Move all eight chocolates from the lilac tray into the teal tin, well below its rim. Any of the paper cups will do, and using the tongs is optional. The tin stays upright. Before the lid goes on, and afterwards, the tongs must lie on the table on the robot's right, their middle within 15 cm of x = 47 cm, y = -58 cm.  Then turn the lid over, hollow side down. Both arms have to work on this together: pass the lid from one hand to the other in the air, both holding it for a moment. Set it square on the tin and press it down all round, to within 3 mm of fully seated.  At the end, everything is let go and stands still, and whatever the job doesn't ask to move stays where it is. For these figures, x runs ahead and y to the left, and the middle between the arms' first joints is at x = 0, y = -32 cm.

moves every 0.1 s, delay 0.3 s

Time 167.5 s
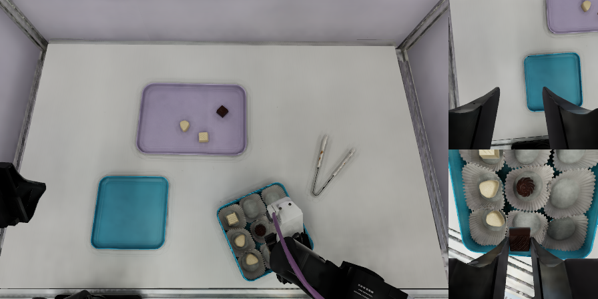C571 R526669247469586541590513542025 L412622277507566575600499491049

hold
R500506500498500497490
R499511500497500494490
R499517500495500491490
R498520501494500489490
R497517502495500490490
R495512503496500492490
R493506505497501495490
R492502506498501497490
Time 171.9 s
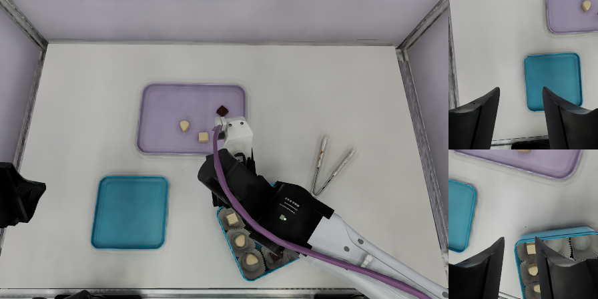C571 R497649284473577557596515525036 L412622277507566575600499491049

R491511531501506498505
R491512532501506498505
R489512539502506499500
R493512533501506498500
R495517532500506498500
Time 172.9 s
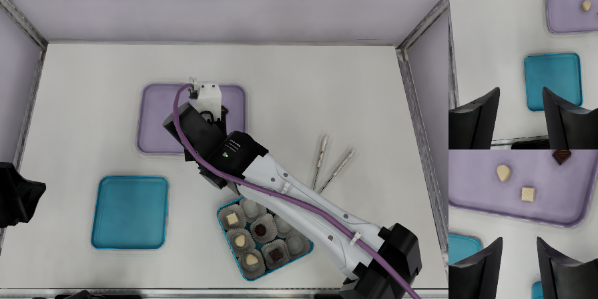C571 R484658309483577562598511514041 L412622277507566575600499491049

R499522524500505498500
R501521522500504498500
R503520515499503497500
R505517510499503497500
R504513507499502498500
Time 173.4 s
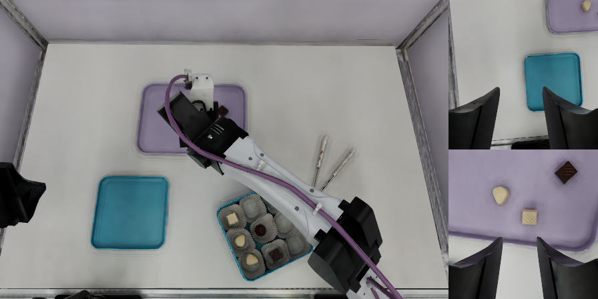C571 R481667319488577562599508509041 L412622277507566575600499491049

R505511505
R505510505499502498500
R504510505
R504511506
R505512505499502498500
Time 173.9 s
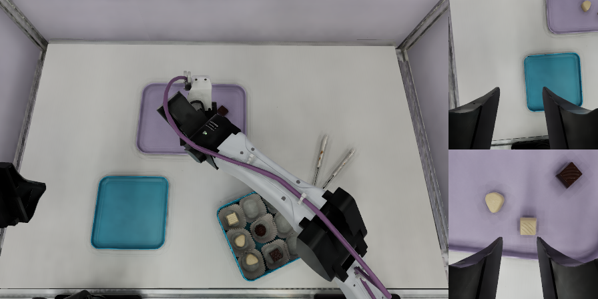C571 R481674321491579561600506508041 L412622277507566575600499491049

R505508505
R505505505
R505502504
R505500505
R505500504
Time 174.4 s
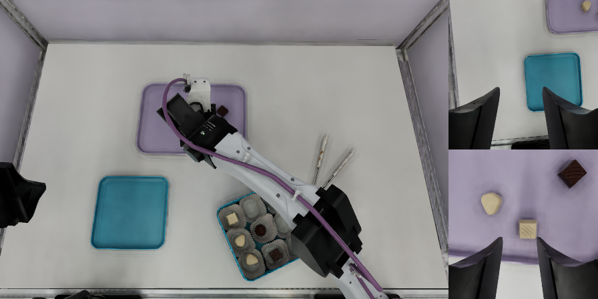C571 R481677322492580560600504508041 L412622277507566575600499491049

R505500504
R505501504
R503501503
hold
hold
hold
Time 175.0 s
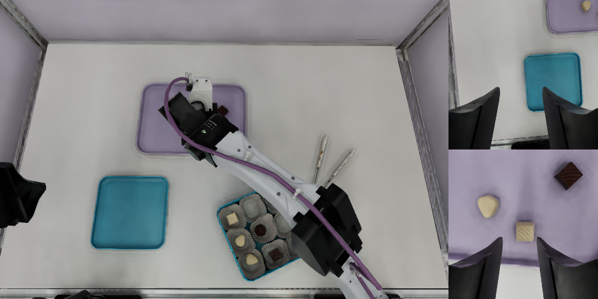C571 R482677323493579560600504506041 L412622277507566575600499491049

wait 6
R501507500499500499500
R502514501498500498500
R502520501497500497500
R503522501497500497500
R503518501497500497500
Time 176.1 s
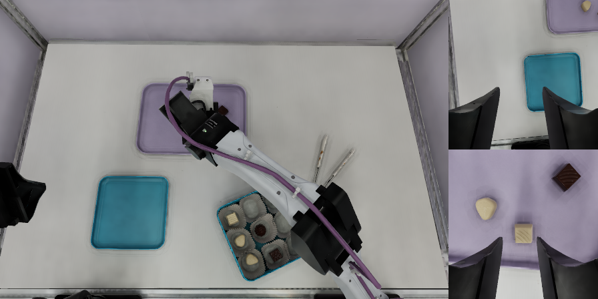C571 R482678324494580560600504506041 L412622277507566575600499491049

R503512501
R502505501
R503501501
R503500501
R503500501
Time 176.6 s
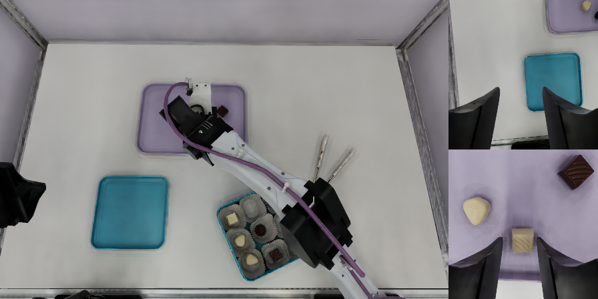C571 R482685324496582558600501506041 L412622277507566575600499491049

R503500501
R503500501
R503500501500500500469
R502500500500500500469
R501500499500499500477
R500500499500499500485
R500500498500499500485
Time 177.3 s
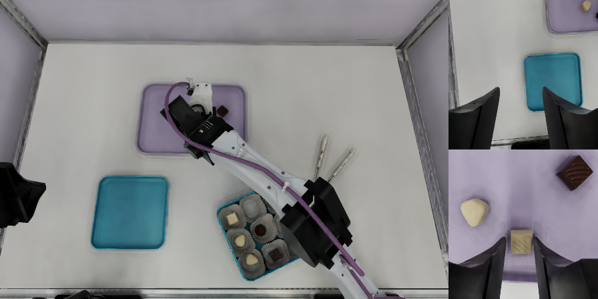C571 R483686324497582558600501505029 L412622277507566575600499491049

R500500499500499500485
R499481499502499502490
R499463500504499505490
R501441498507499507490
R502419497510499510490
R500424499510499510490
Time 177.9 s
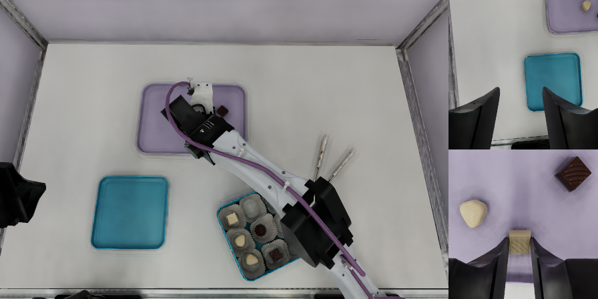C571 R483686324497582558600501505025 L412622277507566575600499491049

R509424491510497510490
R519435481508495508490
R529453472505494504490
R527457473505493505490
R523460476506493506490
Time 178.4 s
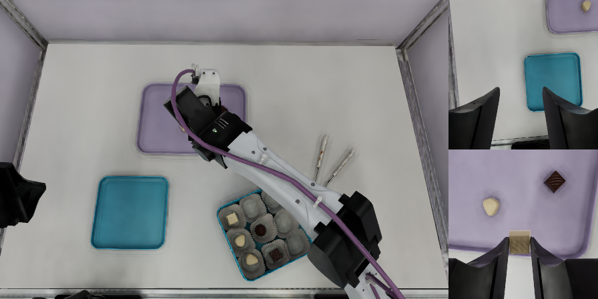C571 R486666321491576564600507506025 L412622277507566575600499491049

R512470484505494506490
R513477483505494506490
R514482480505493506490
R522486473504493505490
R514480481505494505490
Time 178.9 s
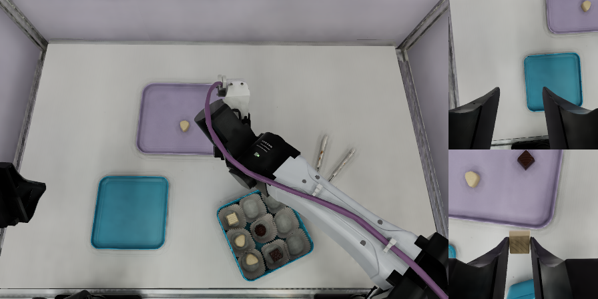C571 R499656310487575565599507511025 L412622277507566575600499491049

R511478484506494507490
R512484482506493506490
R520494473504493505490
R514492480504494504490
R511491482505494505490
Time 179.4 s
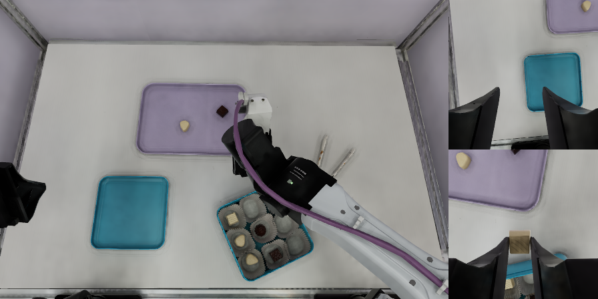C571 R509655300483573566598508516025 L412622277507566575600499491049

R511494482506493506490
R518503474505493505490
R512499481504494504490
R508498485505494505490
R504501489504494504490
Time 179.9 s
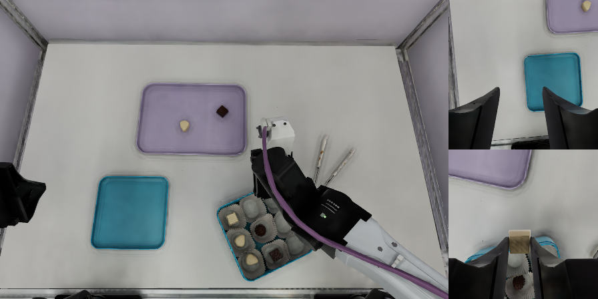C571 R519658290480572566597508521025 L412622277507566575600499491049

R508510485502494503490
R507508486502495502490
R500500494503495504490
R495500498502496503490
R492502501500496502490
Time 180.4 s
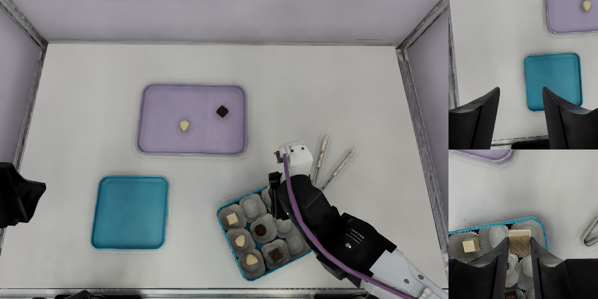C571 R527663281477571566596507525025 L412622277507566575600499491049

R493505502499497501490
R493507501498497500490
R494509501497497500490
R494510501497498500490
R494509500497498500490
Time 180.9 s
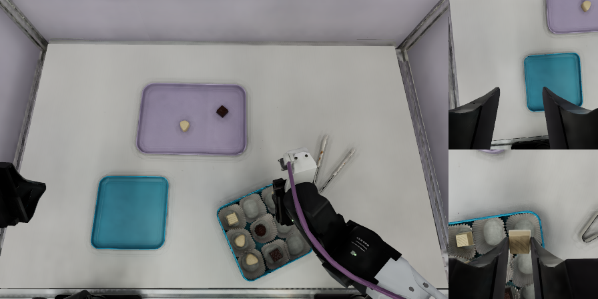C571 R529665279476571566596506527025 L412622277507566575600499491049

R494508500498498500490
R493505501
R493503501
R492500502500498502490
R492500502500498502490
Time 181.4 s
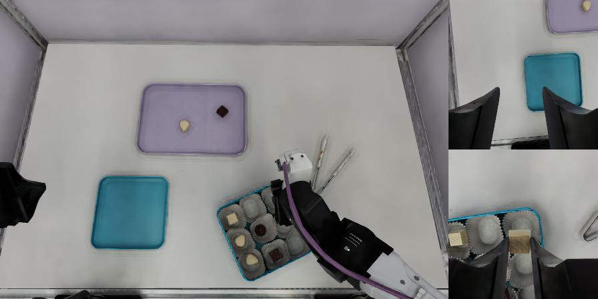C571 R530668279478574564596505527025 L412622277507566575600499491049

R492499502500498502490
R493500502500498502490
R493499502499498502490
R494498501
R496497501
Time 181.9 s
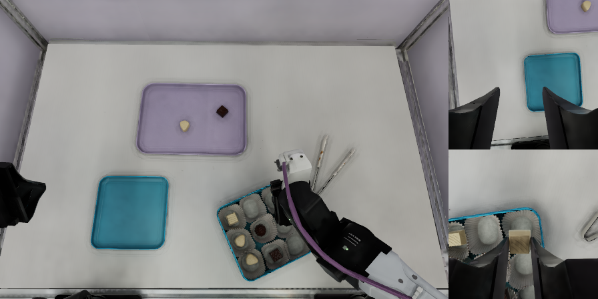C571 R529669279478574564596505527025 L412622277507566575600499491049

R497496502
R498495502
R498495503
R498495503
R499496503
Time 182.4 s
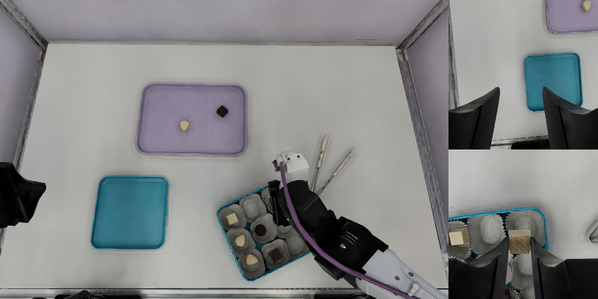C571 R528670278477575562596506529025 L412622277507566575600499491049

R500497502
hold
hold
hold
R501505500499500498490
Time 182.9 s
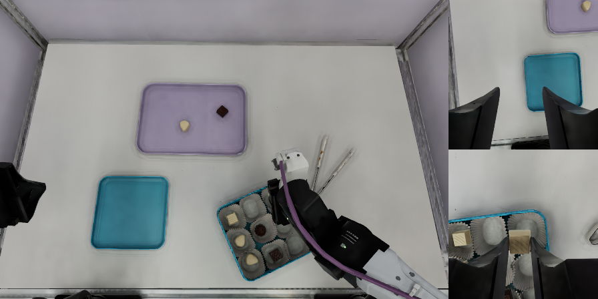C571 R528669279476574563595507529025 L412622277507566575600499491049

R501511500497500497490
R501517501495500495490
R501522501494500494490
R501521501494500495490
R501519500495500495490
R500514501496500496490
R499510501497500497490
R499506501
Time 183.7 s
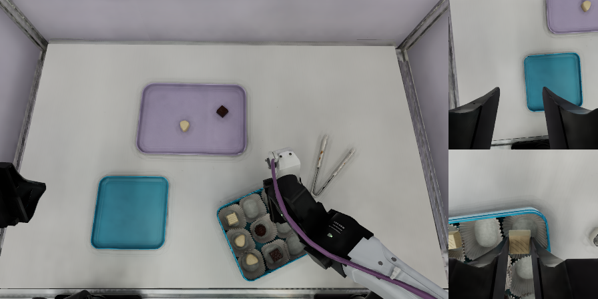C571 R528676279481580557596502529025 L412622277507566575600499491049

R500503500
R501502499500500500514
R501501499500500500508
R501502499500500500507
R501502499
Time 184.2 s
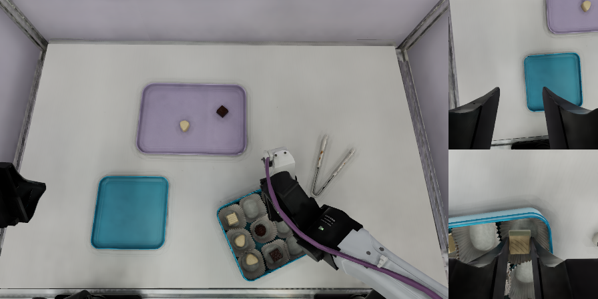C571 R528678279483582555596501529025 L412622277507566575600499491049

R501502499
R502502498
R502502498
R502498498501500500500
R502493498502500501500
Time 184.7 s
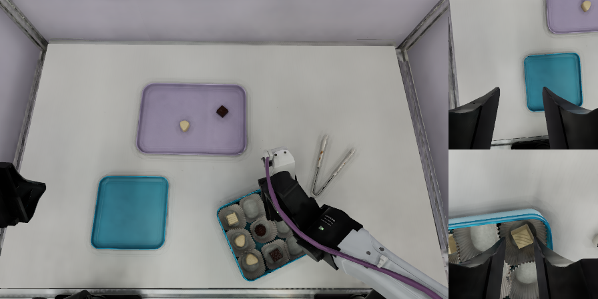C571 R527678280482581555596501529033 L412622277507566575600499491049

R502484498505501504500
R502476498507501506500
R503463498511501509500
R502456498513500511500
R493453509512497509500
R484453521509493506500
R476467532504491501500
R472475537502489498500
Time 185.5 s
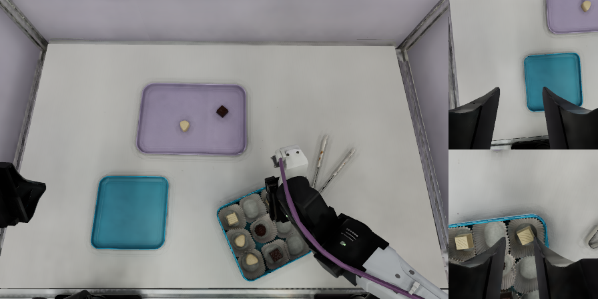C571 R527666280474571565595508530033 L412622277507566575600499491049

R473487534499488495500
R481496521498490495500
R482496523498490496504
R482497525498490496500
R477496534499489496500
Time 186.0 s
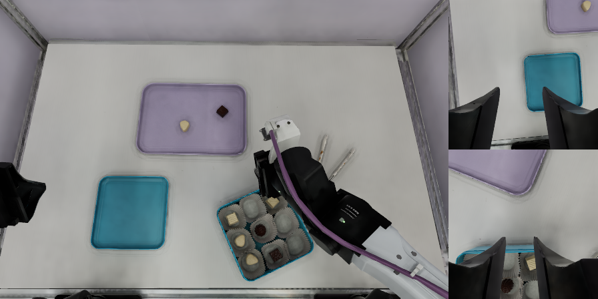C571 R518654294466566567592508539033 L412622277507566575600499491049

R482498525499491497500
R483502523498490496500
R483503525498490496500
R479502535499489497500
R484505526499491497500
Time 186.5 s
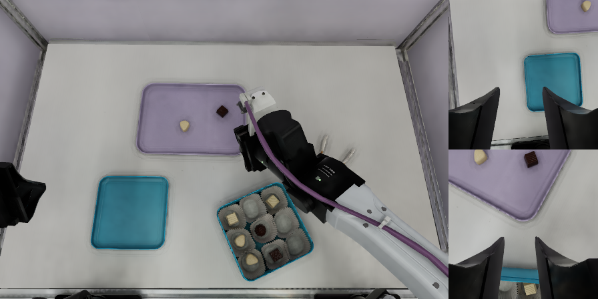C571 R511653305462567564588504547036 L412622277507566575600499491049

R486510523498490497500
R485511524498489497500
R481509534500488497500
R486510526499490498500
R488515523499490497506
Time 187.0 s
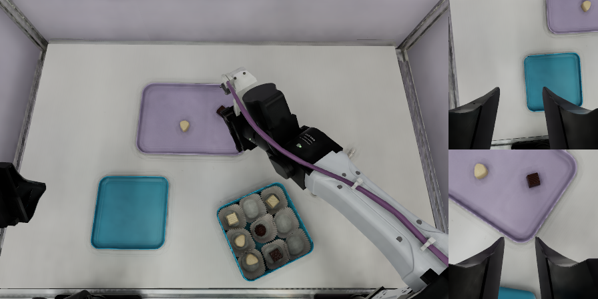C571 R504655317459569560583501556036 L412622277507566575600499491049

R488517523498489497506
R484517532500488498505
R488515525499490498500
R492523519498490498500
R493524514497491498500
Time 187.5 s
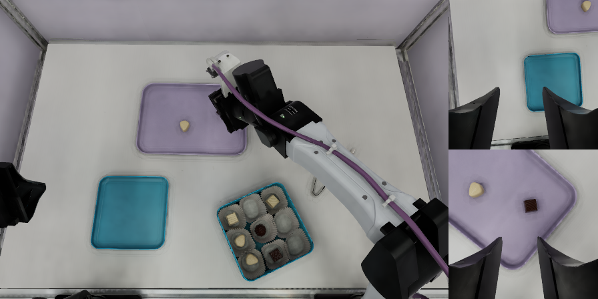C571 R499659331454568557577499564042 L412622277507566575600499491049

R491522516498491499500
R492522515498492499500
R494522507497493498500
R496519501496495498500
R496515498496496499500
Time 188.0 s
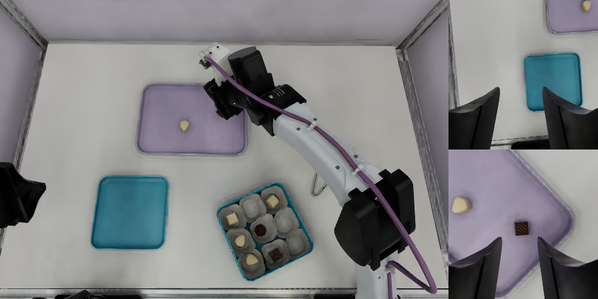C571 R496667341451569553571497570042 L412622277507566575600499491049

R496511498496497499500
R496511498497497500500
R497511498496498500500
R498512497496498500500
R498513498496498500500
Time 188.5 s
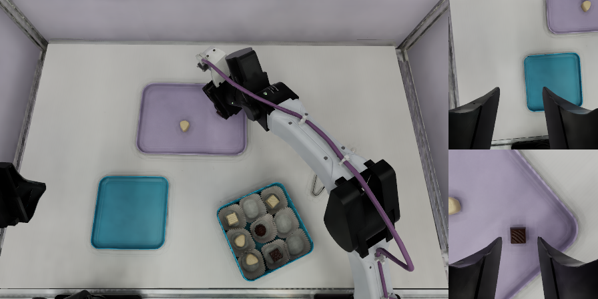C571 R495673343451571550568496573042 L412622277507566575600499491049

R498511497497498500500
R498507497497498500500
R497503497
R497502497
R497502497
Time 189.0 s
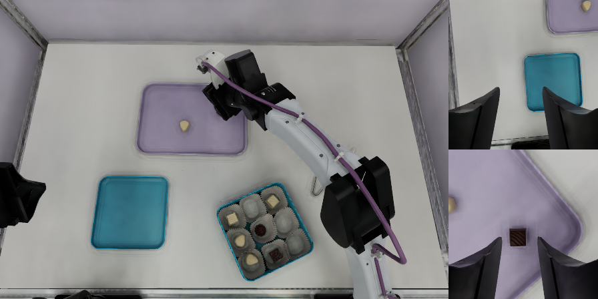C571 R495677344451573548568497574042 L412622277507566575600499491049

R497503497
R498504496
R499503497
R500502497
hold
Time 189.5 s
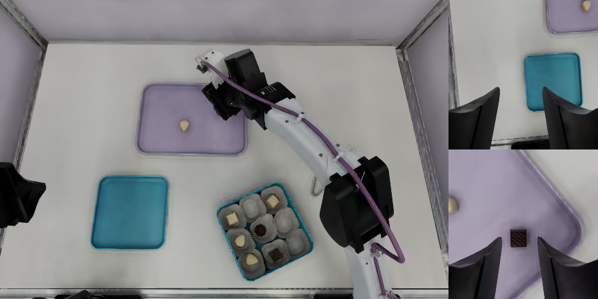C571 R495677344450573547567498574042 L412622277507566575600499491049

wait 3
R500506501500500499500
R500514501498500499500
R501519501
R501523501497501498500
R501519500497501498500
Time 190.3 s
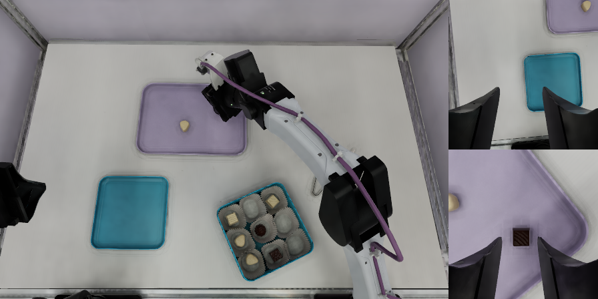C571 R495678343450574545566499575042 L412622277507566575600499491049

R501514501
R501507502
R501501502
R501499502
R501499502
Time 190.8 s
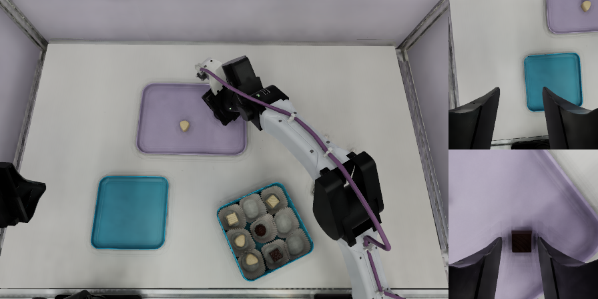C571 R495685342451577542566501575042 L412622277507566575600499491049

R501499502
R501499502
R501499502501501500467
R501499502501501500467
R501499502501501500476
R501499502501501500485
R500499502501501500485
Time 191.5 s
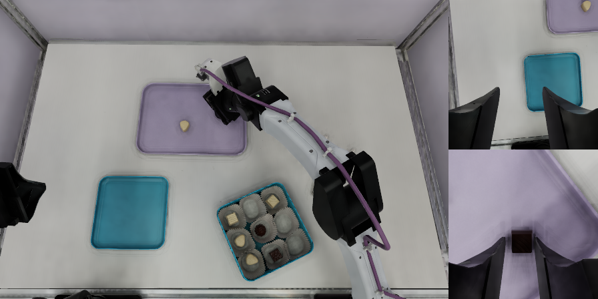C571 R495686342452577542566501575030 L412622277507566575600499491049

R500499502501501500485
R500482502503500502490
R499464503506500503490
R499443499509500505490
R499422495511501506490
R498426495511501506490
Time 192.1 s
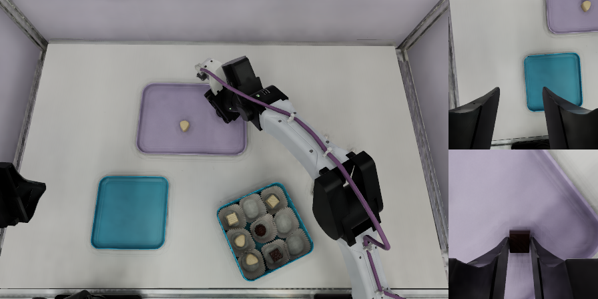C571 R495685343452577543567500575025 L412622277507566575600499491049

R496424482510503507490
R495436464505505506490
R497457450500507504490
R494464447499508504490
R493469448499508504490
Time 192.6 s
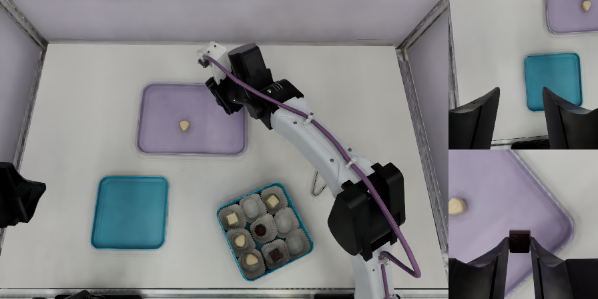C571 R496667342449570550568497573025 L412622277507566575600499491049

R498475451499509504490
R503478453499510504490
R505480453499510504490
R507481453500510504490
R508483454501510505490
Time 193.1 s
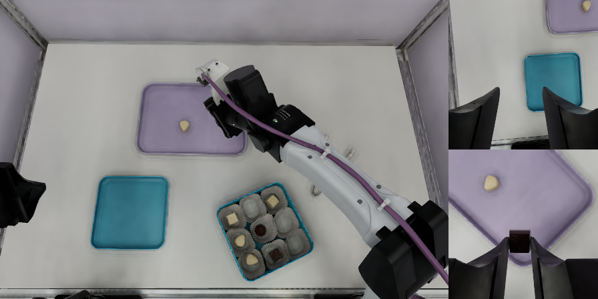C571 R496659322452571551573500568025 L412622277507566575600499491049

R509486454501510505490
R512489455501511505490
R513492456501511505490
R515495456500511505490
R517498458500511505490
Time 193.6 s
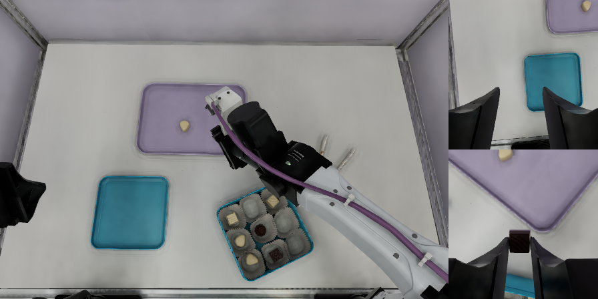C571 R500657304456572554580503561025 L412622277507566575600499491049

R519501459501511505490
R520504460501510504490
R520508463501510504490
R518510469501509503490
R516511475500509503490
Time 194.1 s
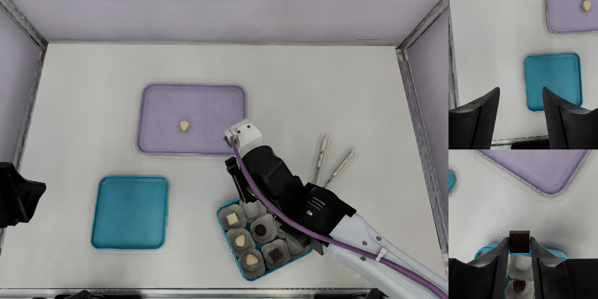C571 R507658287459571557585507552025 L412622277507566575600499491049

R514511480500508502490
R509507487501506502490
R506508491500505500490
R503509495500503499490
R503511496499503498490
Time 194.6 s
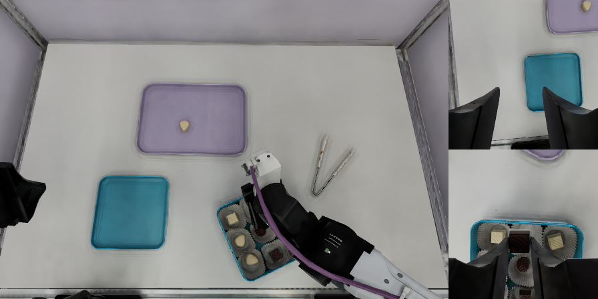C571 R513662276463571560589509545025 L412622277507566575600499491049

R503514495498502497490
R503516495498502496490
R503518494497501496490
R504518494497501495490
R504516494498501496490
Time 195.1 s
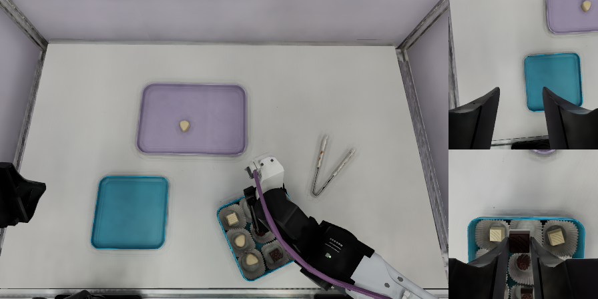C571 R514664275464571560590509542025 L412622277507566575600499491049

R503512495498501497490
R503510495499501497490
R503508496
R503508496
R503507496
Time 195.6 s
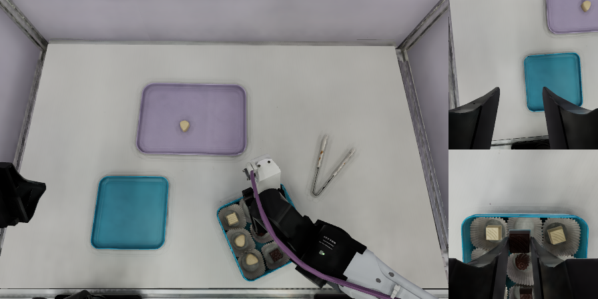C571 R514667274466574559590508542025 L412622277507566575600499491049

R503507496
R503507496
R502505498
R502503499
hold
hold
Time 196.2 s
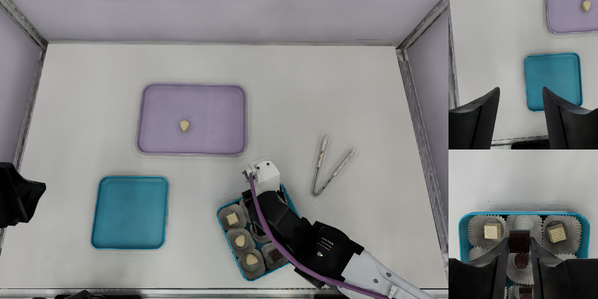C571 R515668273468575558591506542025 L412622277507566575600499491049

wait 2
R499505500499500499490
R499510500498500498490
R499516500496500496490
R499520500495500495490
R498519500495500495490
R497516501496500496490
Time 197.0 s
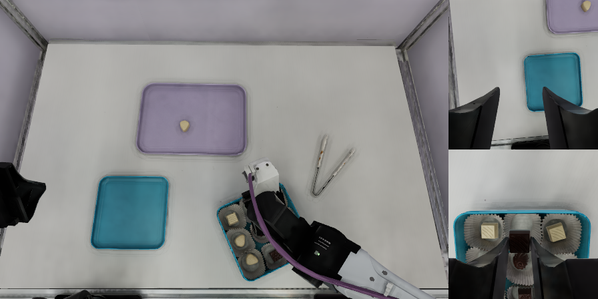C571 R515671273470576558591505541025 L412622277507566575600499491049

R496510502497500497490
R495505503
R494499504
R493495505
R493493505501500502514
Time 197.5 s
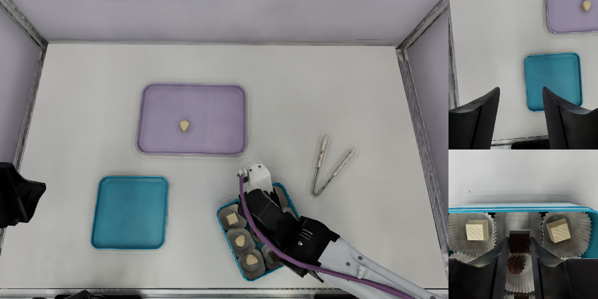C571 R516680272477582552591500540025 L412622277507566575600499491049

R493493504501500501508
R494494504501500501507
R494493504
R495494504
R497495503
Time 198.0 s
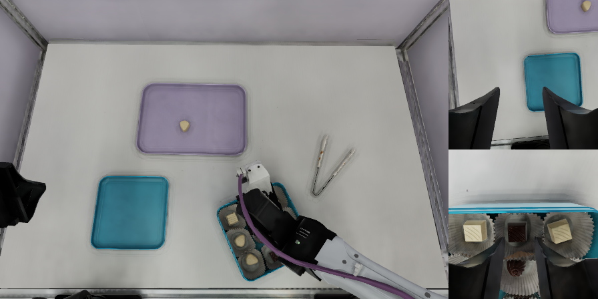C571 R516680272477583552591500540034 L412622277507566575600499491049

hold
R502497499500500501500
R502493498501500502500
R502484498503500504500
R502475498505500507500
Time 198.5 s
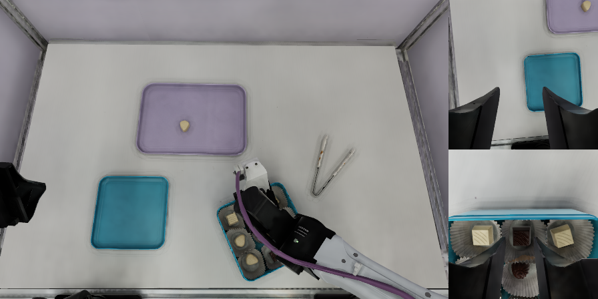C571 R514678274476581553591501541033 L412622277507566575600499491049

R502459499509500511500
R503448498511500514500
R492448509511499512500
R482454521509498508500
R473470530505497503500
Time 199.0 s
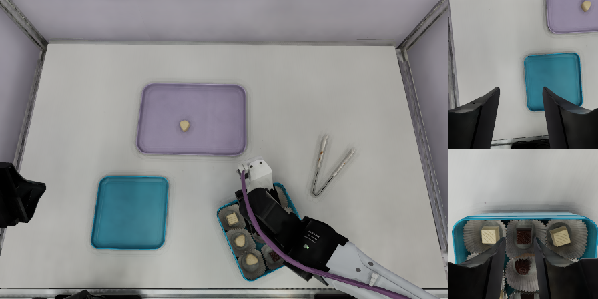C571 R513670275469576558591506541033 L412622277507566575600499491049

R470481535503497500500
R473491533501496498500
R482496524500496498500
R482496524501496498504
R480496526501495498500
